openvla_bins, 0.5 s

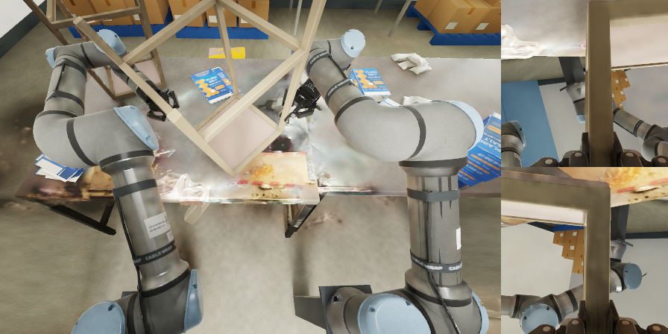R 123 -183 752, -70 70 -14, 71 67 -22, 21. L -273 -178 771, 72 69 -9, 69 -72 9, 21. Camera 1428, 1 -52 -86

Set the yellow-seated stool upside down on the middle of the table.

113 139 143 114 123 131 0 113 135 133 114 122 131 0
